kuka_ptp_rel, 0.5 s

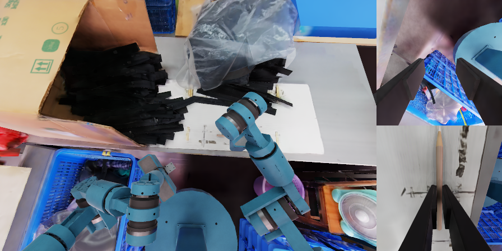R joints 158 -115 60 53 17 -125 -45, 530 -153 17, 0 -10 -99, -100 4 -1, 7. L joints -128 -101 161 -111 -34 132 -37, 380 123 4, 10 7 -99, -79 -60 -13, 45. Camera 376 11 633, 30 3 -95, 3 -100 -2

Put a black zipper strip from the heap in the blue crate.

R: PTP_REL {A1 0.24, A2 2.22, A3 -5.18, A4 0.79, A5 7.07, A6 1.25, A7 3.79}
R: GRIP(25.4)
L: PTP_REL {A1 -8.27, A2 -1.20, A3 -1.27, A4 8.39, A5 -3.13, A6 -6.33, A7 15.05}
L: GRIP(44.4)
